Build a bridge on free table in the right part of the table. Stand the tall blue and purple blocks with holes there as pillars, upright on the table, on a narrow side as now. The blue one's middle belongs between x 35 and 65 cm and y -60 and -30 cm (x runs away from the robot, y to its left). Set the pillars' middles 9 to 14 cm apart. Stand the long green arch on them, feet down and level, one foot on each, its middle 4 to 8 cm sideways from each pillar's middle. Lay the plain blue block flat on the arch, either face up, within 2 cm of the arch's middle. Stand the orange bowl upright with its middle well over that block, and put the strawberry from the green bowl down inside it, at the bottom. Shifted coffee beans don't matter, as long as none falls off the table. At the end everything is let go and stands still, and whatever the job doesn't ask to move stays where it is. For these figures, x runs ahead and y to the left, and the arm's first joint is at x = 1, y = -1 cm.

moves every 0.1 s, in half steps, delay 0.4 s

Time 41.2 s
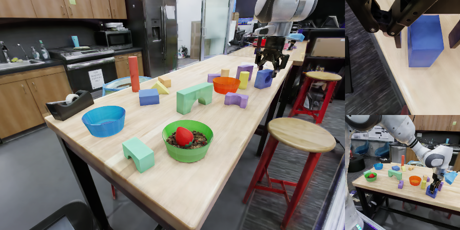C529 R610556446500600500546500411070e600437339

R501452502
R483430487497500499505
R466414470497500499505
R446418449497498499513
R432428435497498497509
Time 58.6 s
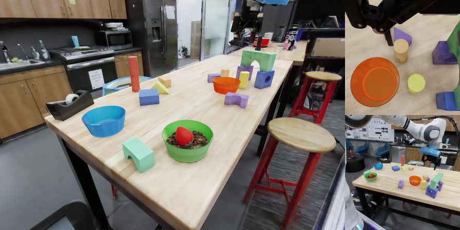C529 R576523449497600499411496454089e596433333

R444510467504508494500
R440512469506510494500
R430516466506510494500
R446514473506508494500
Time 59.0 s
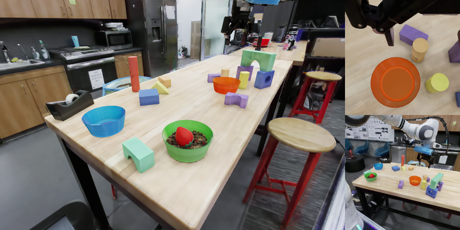C529 R565523444497600497410496457089e594433330

R443516472506508494500
R440516470507510495500
R431518468507510495500
R446516475507508495500
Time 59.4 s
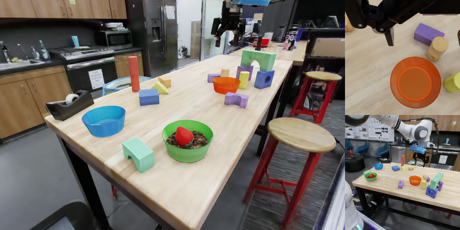C529 R555524439498600497409497459089e592432329

R444516474506508494500
R439520473506510494500
R430522470506510494500
R443522478507508495500
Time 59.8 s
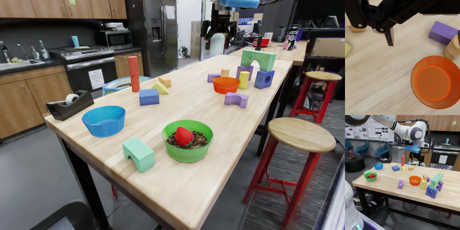C529 R544526434497600497408497461089e590432328

R439526479507508495500
R438530482505510496500
R427534480504510494500
R442530487506508494500
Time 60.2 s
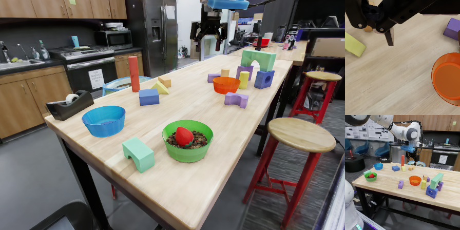C529 R534527429498600497407497464089e588432327

R436532487506508494500
R430532489507510495500
R419534487507510495500
R434530494507508495500
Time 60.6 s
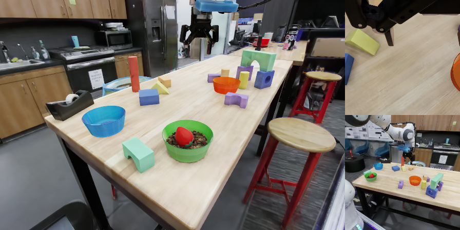C529 R524530424498600497406497466089e586433327

R431532493507508495500
R427534492507510495500
R417536489507510495500
R432532495507508495500
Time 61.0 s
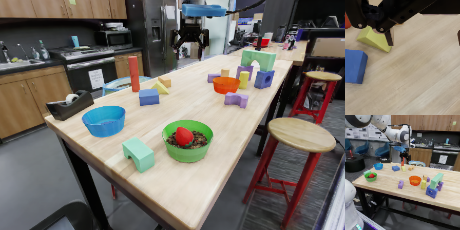C529 R514533419498600497405497469089e583434327

R430534494507508495500
R425538493507508495500
R417542488507508495500
R431536493507508495500
